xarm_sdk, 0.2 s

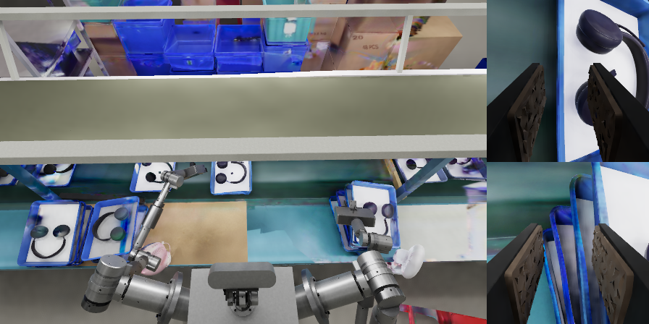R 378 -502 245, 73 -21 -64, -16 -98 14, 28. L 649 217 114, 52 -45 -73, 0 -85 53, 25. Camera -103 -1 1375, 54 -1 -84, -2 -100 0
right.set_servo_cartesian([378.1, -502.0, 244.9, 167.7, -48.8, 0.0])
right.set_gripper_position(306)
left.set_servo_cartesian([649.4, 217.4, 113.8, 143.7, -25.8, 18.0])
left.set_gripper_position(269)

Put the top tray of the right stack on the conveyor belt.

right.set_servo_cartesian([376.1, -532.2, 253.0, 161.2, -52.8, 2.4])
right.set_gripper_position(292)
left.set_servo_cartesian([642.7, 223.3, 119.5, 144.5, -25.3, 17.6])
left.set_gripper_position(276)
